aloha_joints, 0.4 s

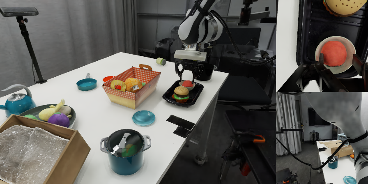R joints -45 29 -8 -121 9 150 46, 342 -464 57, 0 0 -100, 96 -26 0, 58. Camera 482 397 459, 12 -87 -48, -99 -13 -2
[-0.784, 0.510, -0.144, -2.111, 0.164, 2.622, 0.798, 0.66]

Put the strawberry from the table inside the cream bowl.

[-0.740, 0.304, -0.204, -2.119, 0.103, 2.416, 0.839, 1.00]
